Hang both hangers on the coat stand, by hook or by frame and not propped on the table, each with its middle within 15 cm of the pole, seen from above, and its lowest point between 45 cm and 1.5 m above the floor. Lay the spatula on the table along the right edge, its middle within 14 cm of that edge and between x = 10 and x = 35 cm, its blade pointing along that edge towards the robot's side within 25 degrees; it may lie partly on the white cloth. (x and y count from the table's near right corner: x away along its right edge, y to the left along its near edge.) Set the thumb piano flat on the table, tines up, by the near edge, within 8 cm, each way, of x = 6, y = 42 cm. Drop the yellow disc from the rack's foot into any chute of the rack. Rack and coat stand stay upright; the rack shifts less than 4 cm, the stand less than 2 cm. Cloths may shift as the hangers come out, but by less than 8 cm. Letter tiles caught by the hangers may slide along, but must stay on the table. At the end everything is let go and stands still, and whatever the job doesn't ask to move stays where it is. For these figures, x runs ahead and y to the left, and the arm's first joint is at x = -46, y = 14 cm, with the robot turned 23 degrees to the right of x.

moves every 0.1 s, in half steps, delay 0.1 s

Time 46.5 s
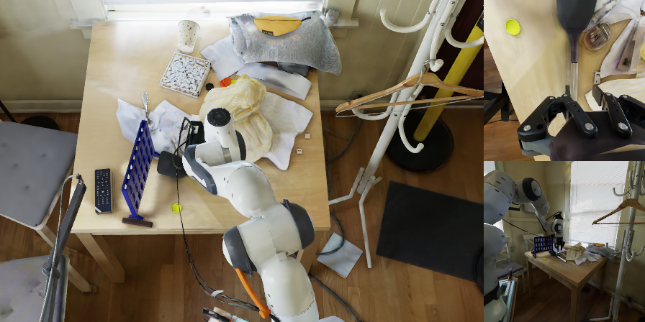C563 R478934465497600506516495599045e514816358

R490516507490500493500
R494508503491500495500
R494498500493500496500
R494492500493498496500
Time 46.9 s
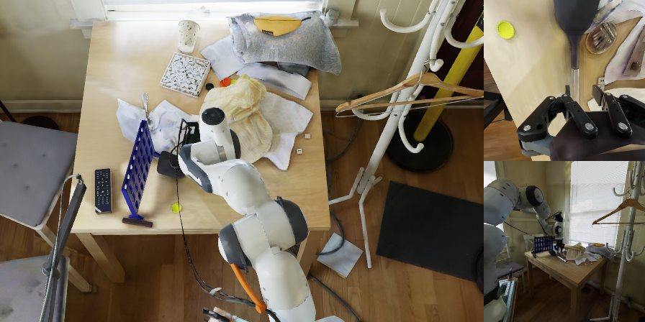C563 R477940466499600504517497598045e512821362

R494490497493498496500
R493490496493498496500
R493492496491498498500
R494488495493498499500
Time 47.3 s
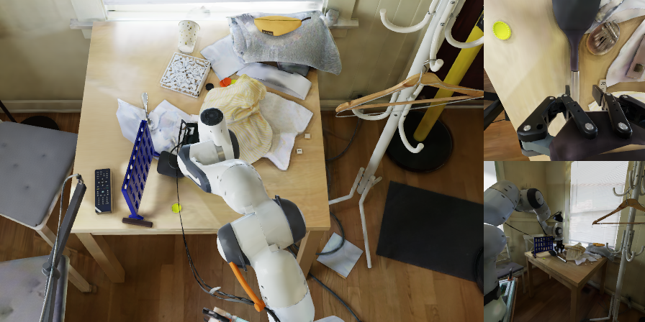C563 R477943467499600503518498598045e511823363

R496482496494498497500
R498476496494498497500
R498472496
R500470494
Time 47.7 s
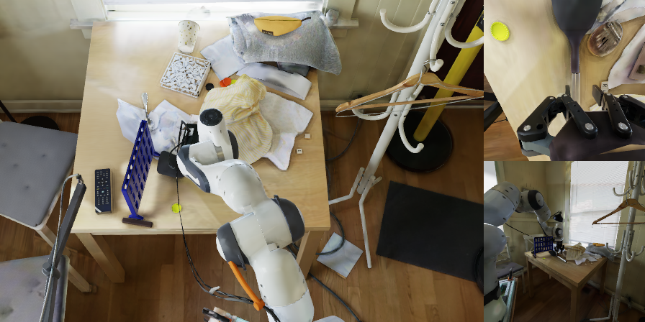C563 R476944467499600502518498598045e511824364

R498472493494498497500
R501474493
R502482491
R504488493
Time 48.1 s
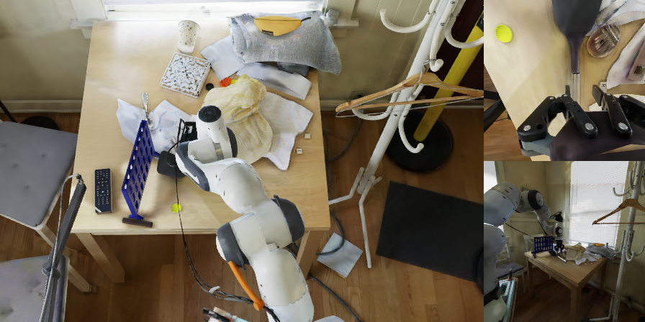C563 R475942467499600500518500598045e511824364

R507492493
R507496495
R506498497
R504500496
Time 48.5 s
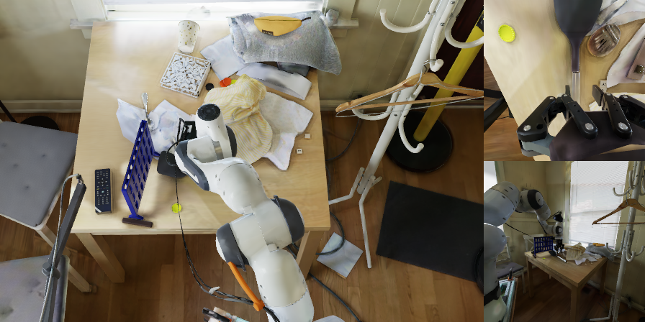C563 R476941467500600500518500598045e510824364

R503502497
R501502496
R501502496
hold
hold
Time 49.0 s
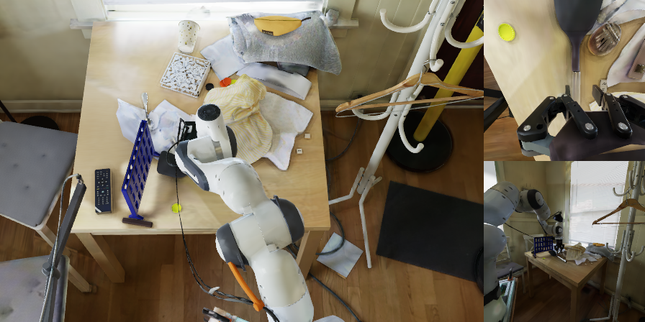C563 R476941466500600499518501598045e510824364

hold
hold
hold
hold
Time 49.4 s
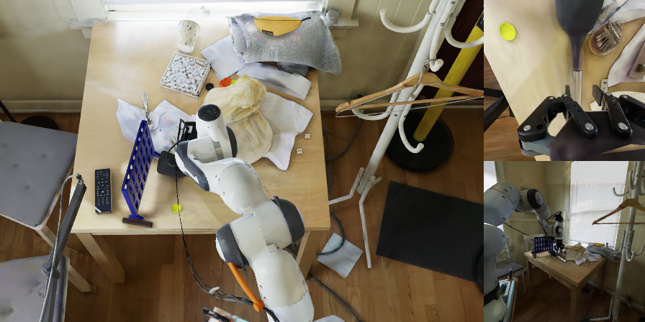C563 R476941466500600499517501599045e510824364

hold
R493530502501496501500
R489560500501492501500
R487574502501492501500
R486584506503494500500
R488586510
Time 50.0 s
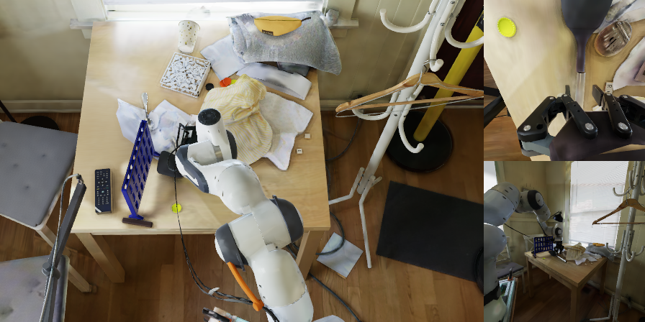C563 R476948464501600499514501599045e510826364

R486564512
R488542513
R488522516
R488512516
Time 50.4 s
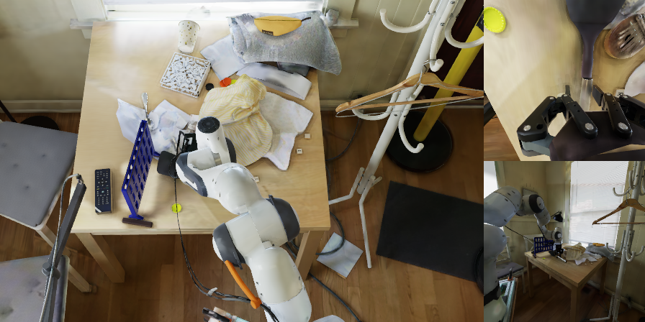C563 R476955464502600499513501599045e508829366

R488508516502500504460
R488510513500500503460
R491510510500500503460
R495510509500500503466
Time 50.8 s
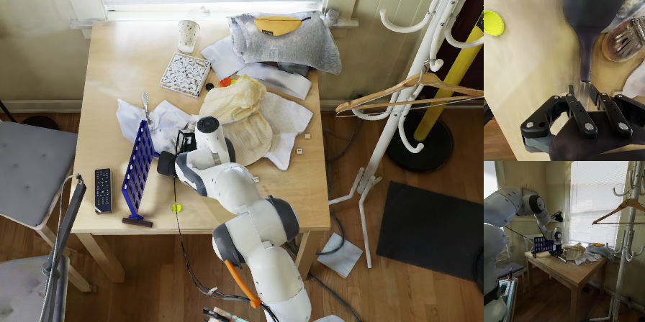C563 R475955465501600500513500599024e508830367

R500506506499500501476
R501504501500500500483
R501504499500500500483
R501504496499500499483
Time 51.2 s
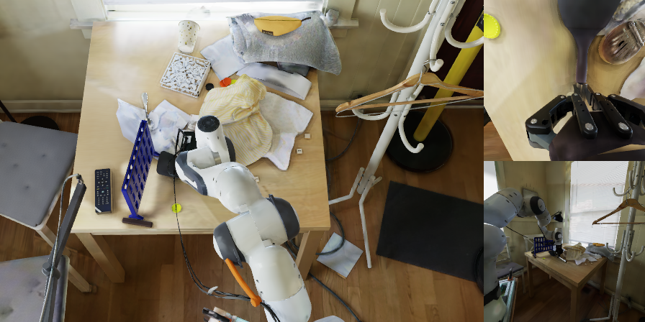C563 R474955466500600500513500599017e509831367

R501504496
R501504496
R501504496
R501504496
R501472496
R504440496
R523402483
R543364471
R544378470
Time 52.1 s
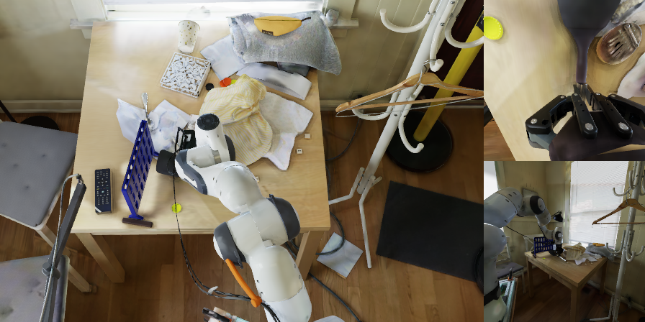C563 R475950467499600500513500599017e509828366

R541408467
R530444468
R523470472
R518482478
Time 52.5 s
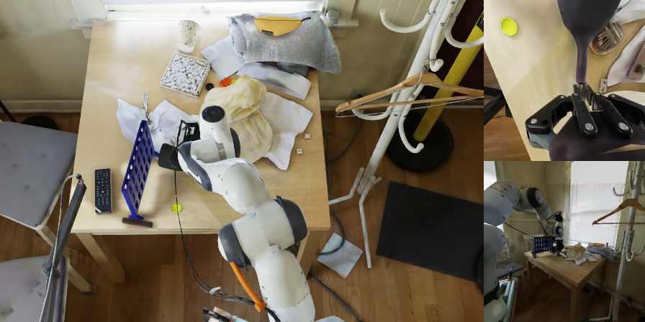C563 R478940465499600500513500599017e512821362

R511486485
R505488491
R501492499
R499496501
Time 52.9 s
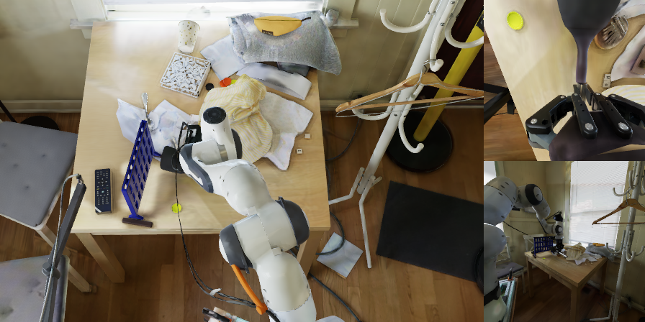C563 R480938462500600500513500599017e513819361

R499500504
R499502504
R499502504
R499502504
R499502504
R499502504
R499502504
R499502504
R499502504
R525500499500484500490
R553496492500470500490
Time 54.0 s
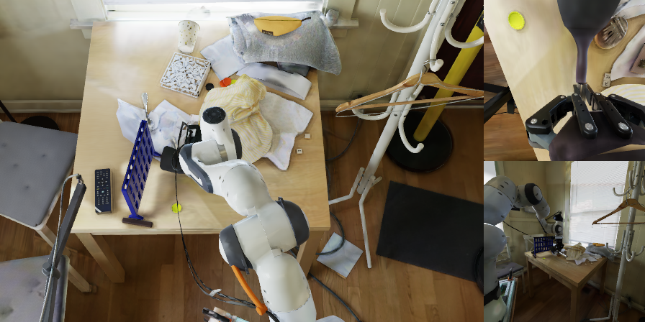C563 R480938462501600500512500599017e513818360

R579492485501456501490
R594488478500448503490
R597482472502446504490
R589478468503444506490
